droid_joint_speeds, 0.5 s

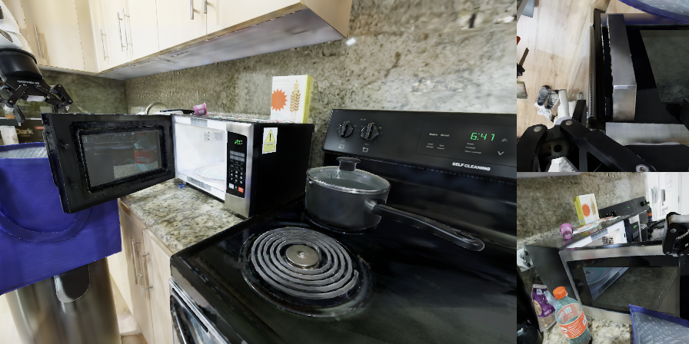R joints -7 -11 59 -118 -19 97 127, 347 309 264, 20 -48 -85, 93 36 2, 87. Camera 318 -464 313, 71 65 -27, 68 -73 6

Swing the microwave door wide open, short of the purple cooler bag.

[0.00, 0.01, 0.01, 0.05, -0.01, -0.04, 0.01, 0.00]
